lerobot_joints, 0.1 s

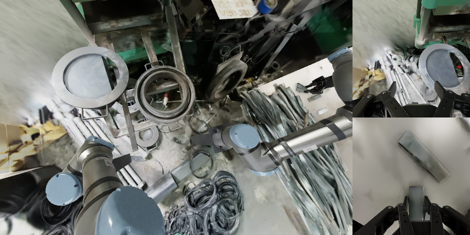R joints -159 -139 -65 -70 95 61, 170 -1136 17, 5 9 -99, -76 65 2, 44. L joints -44 -54 -111 -87 71 42, 370 447 405, 44 -1 -90, 0 -100 1, 88. Camera 72 2 759, 16 -16 -97, -26 -96 12
{"right_j1.pos": -158.8, "right_j2.pos": -139.0, "right_j3.pos": -64.9, "right_j4.pos": -69.8, "right_j5.pos": 94.7, "right_j6.pos": 61.4, "right_grip.pos": 50, "left_j1.pos": -44.1, "left_j2.pos": -53.7, "left_j3.pos": -111.2, "left_j4.pos": -86.7, "left_j5.pos": 71.0, "left_j6.pos": 42.3, "left_grip.pos": 100}

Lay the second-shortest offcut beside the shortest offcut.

{"right_j1.pos": -158.8, "right_j2.pos": -139.0, "right_j3.pos": -64.9, "right_j4.pos": -69.8, "right_j5.pos": 94.7, "right_j6.pos": 61.4, "right_grip.pos": 5, "left_j1.pos": -44.1, "left_j2.pos": -53.7, "left_j3.pos": -111.2, "left_j4.pos": -86.7, "left_j5.pos": 71.0, "left_j6.pos": 42.3, "left_grip.pos": 100}
